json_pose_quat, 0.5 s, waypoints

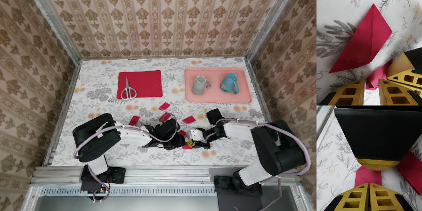R 172 -97 16, -20 72 -67, 97 25 -2, 0. L 170 -53 16, 10 -63 -77, 15 -75 64, 15. Camera -93 20 851, 49 6 -87, 8 -100 -2
{"right": {"position": [0.172, -0.097, 0.016], "rotation": [0.329, -0.560, -0.721, -0.242], "gripper": 0.000}, "left": {"position": [0.170, -0.053, 0.016], "rotation": [0.341, 0.936, 0.086, 0.021], "gripper": 0.015}}

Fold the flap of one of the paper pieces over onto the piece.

{"right": {"position": [0.173, -0.102, 0.043], "rotation": [0.331, -0.555, -0.723, -0.245]}, "left": {"position": [0.173, -0.066, 0.026], "rotation": [0.352, 0.932, 0.087, 0.031]}}
